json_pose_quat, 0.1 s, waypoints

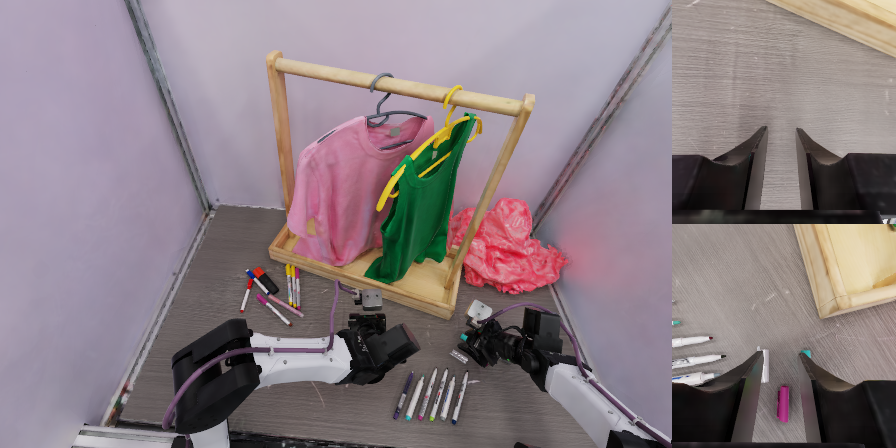R 278 -241 73, 54 63 -56, 82 -54 19, 31. L 261 -3 85, 79 -2 -61, 5 -99 10, 27. Camera -104 59 864, 68 4 -73, 7 -100 1
{"right": {"position": [0.278, -0.241, 0.073], "rotation": [0.145, -0.756, -0.459, -0.443], "gripper": 0.031}, "left": {"position": [0.261, -0.003, 0.085], "rotation": [0.034, 0.896, 0.046, 0.440], "gripper": 0.027}}

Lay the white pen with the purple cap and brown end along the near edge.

{"right": {"position": [0.281, -0.241, 0.076], "rotation": [0.140, -0.752, -0.462, -0.450], "gripper": 0.032}, "left": {"position": [0.286, 0.036, 0.091], "rotation": [-0.002, 0.888, 0.127, 0.442], "gripper": 0.028}}
